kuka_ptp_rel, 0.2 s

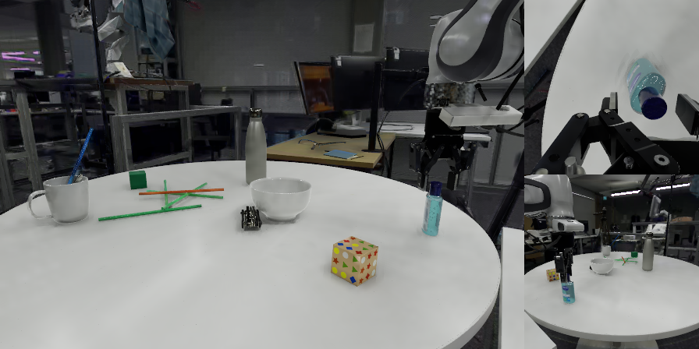R joints -25 -15 -6 -168 -2 152 20, 291 -167 105, -2 -1 -100, 74 67 -2, 62. Camera 198 598 302, 57 -78 -24, -81 -59 0

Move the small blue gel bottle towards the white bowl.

PTP_REL {A1 0.04, A2 -0.15, A3 -0.12, A4 -0.16, A5 0.25, A6 0.18, A7 -0.15}
GRIP(21.9)
